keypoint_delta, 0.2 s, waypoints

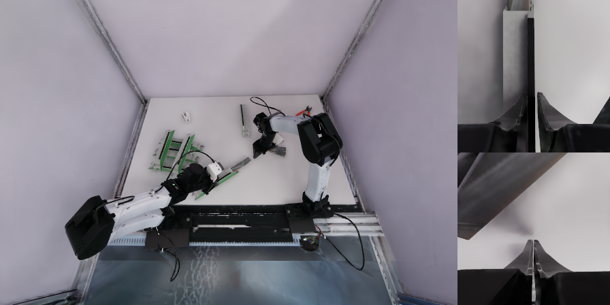R 121 828 446, -7 100 -6, 56 -1 -83, 0. L -83 797 293, 65 62 44, 56 0 -83, 7. Camera 852, -3 87 49, 100 3 0

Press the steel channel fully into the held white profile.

R477501487500499502499499502 L499500500496500506504500494
